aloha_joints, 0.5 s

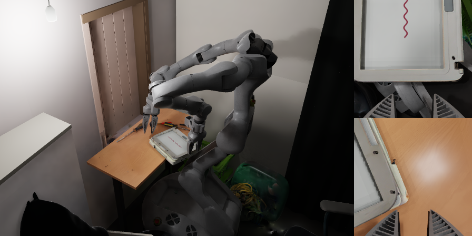R joints -23 -26 -88 -65 -5 1 56, 549 -9 76, 5 33 -94, 80 55 23, 38. L joints -1 35 141 -137 -122 -1 60, 226 66 75, 13 -9 -99, -53 -85 1, 49. Camera -235 1462 1308, 31 -77 -56, -93 -37 0
[-0.014, 0.606, 2.465, -2.396, -2.137, -0.015, 1.045, 0.41, -0.399, -0.454, -1.535, -1.134, -0.091, 0.020, 0.971, 0.32]

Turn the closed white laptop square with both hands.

[-0.014, 0.606, 2.465, -2.396, -2.137, -0.015, 1.045, 0.42, -0.178, -0.472, -1.887, -1.151, -0.076, 0.293, 1.075, 0.33]
